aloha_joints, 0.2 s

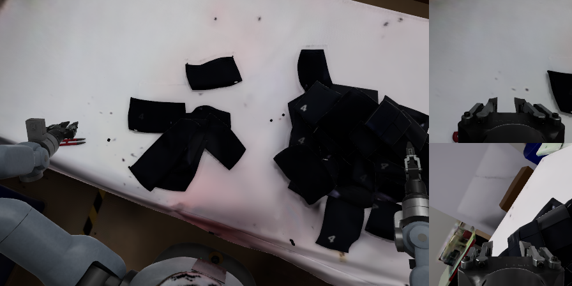R joints -53 16 15 100 133 0 14, 634 -434 302, 95 11 -30, -20 -54 -82, 45. L joints 83 39 20 -107 -138 -23 8, 371 635 161, 63 23 -74, 34 -94 -1, 29. Camera 131 -2 1228, 31 12 -94, 37 -93 0
[1.450, 0.676, 0.345, -1.859, -2.403, -0.408, 0.144, 0.28, -0.926, 0.273, 0.258, 1.737, 2.326, 0.004, 0.236, 0.44]

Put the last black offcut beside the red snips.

[1.432, 0.699, 0.356, -1.894, -2.410, -0.409, 0.140, 0.29, -0.926, 0.273, 0.258, 1.737, 2.326, 0.004, 0.236, 0.45]
